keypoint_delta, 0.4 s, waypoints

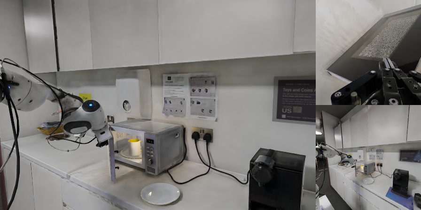R -290 348 1126, -2 71 71, 28 -67 69, 0. Camera 564, 0 13 99, 100 2 0

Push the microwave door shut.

R568523520531444547525444534
